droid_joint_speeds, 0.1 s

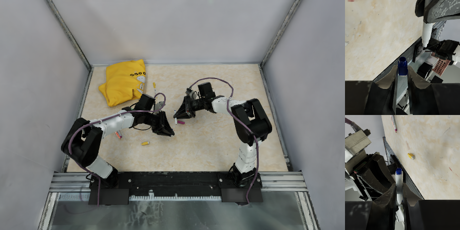R joints 23 107 60 -3 -57 47, 298 -12 117, 0 91 -41, -6 -41 -91, 8. L joints -32 91 50 -16 41 -47, 209 14 108, -1 -78 -63, 4 -63 78, 12. Camera -164 -20 961, 48 3 -87, 0 -100 -3

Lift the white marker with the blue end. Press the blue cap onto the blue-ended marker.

[-0.01, 0.00, -0.01, -0.02, -0.03, 0.01, 1.00, 0.01, 0.03, 0.03, 0.00, 0.04, -0.01, 1.00]
